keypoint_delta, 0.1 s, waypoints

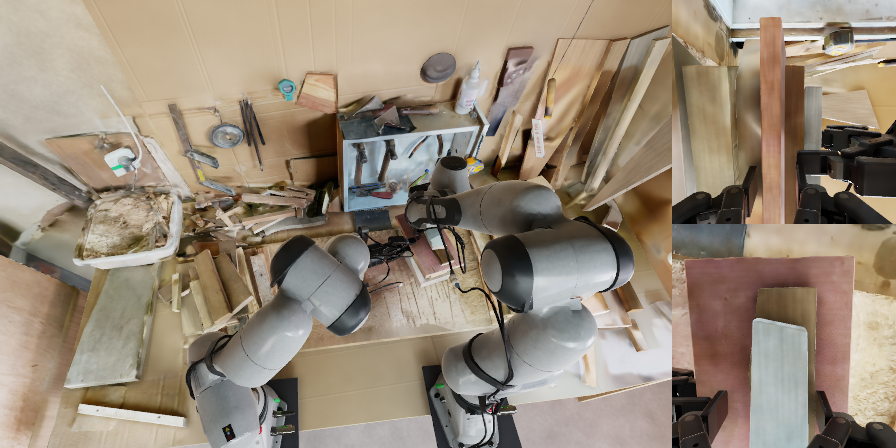R 288 1047 650, 0 100 0, 96 0 29, 75. L 232 1068 624, 95 3 31, 3 -100 2, 35. Camera 1174, -2 83 55, 100 2 0

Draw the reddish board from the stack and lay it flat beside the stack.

R500500500504500502495500500 L502500499500506500499497500
